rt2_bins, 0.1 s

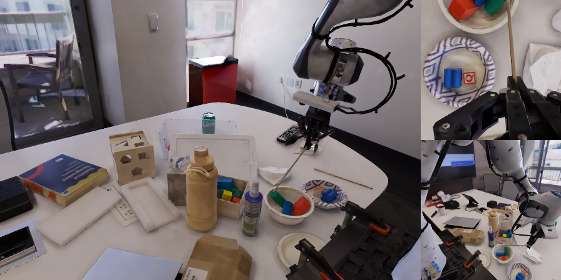R 445 -293 182, 0 23 -97, 100 4 1, 5. Camera 34 517 650, 66 -59 -48, -65 -76 3

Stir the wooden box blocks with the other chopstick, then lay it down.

0 139 143 136 112 130 120 254
